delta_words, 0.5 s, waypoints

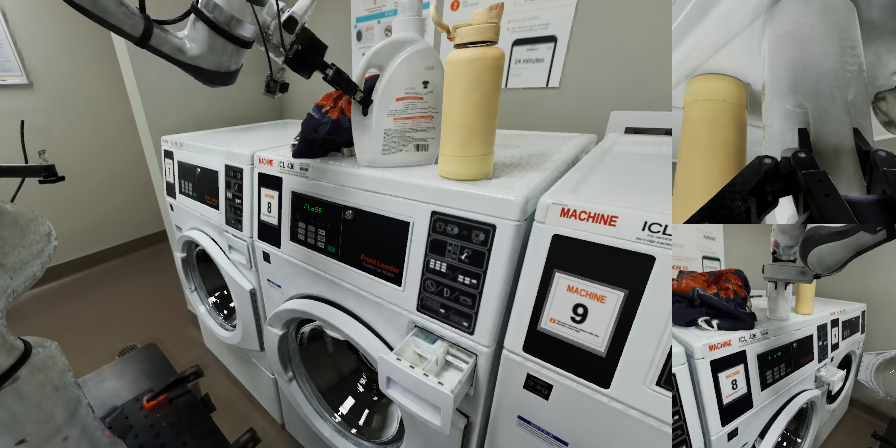R 57 39 709, 78 63 3, -4 -1 100, 31. Camera 168, -2 40 92, 100 5 0

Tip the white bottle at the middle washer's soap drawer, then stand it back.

R right 5 down 4 away 3 ccw 1 close 31
